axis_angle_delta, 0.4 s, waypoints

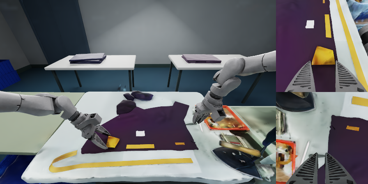R 557 -339 87, 18 6 -98, -16 99 3, 22. L 456 230 29, 2 -52 -86, -100 -4 0, 75. Base. Camera 51 23 647, 84 2 -54, 2 -100 -1

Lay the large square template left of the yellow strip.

right position: 2.1 -5.7 -2.1; rotation: -0.06 0.17 -0.98 18.5; gripper: 2.3
left position: -0.1 0.0 -0.4; gripper: 6.9
base: 0.0 0.0 0.0
